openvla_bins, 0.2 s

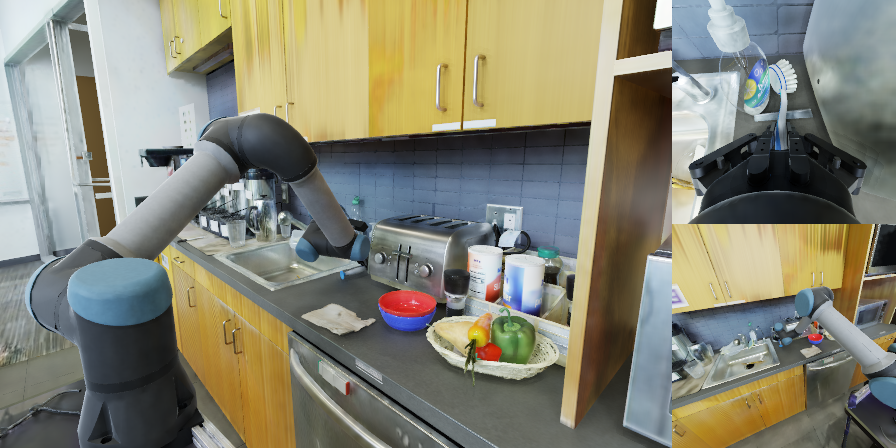R 109 148 1243, 56 68 48, 54 14 -83, 15. Camera 416, -2 -98 -19

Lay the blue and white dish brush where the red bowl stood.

123 122 124 129 135 130 0
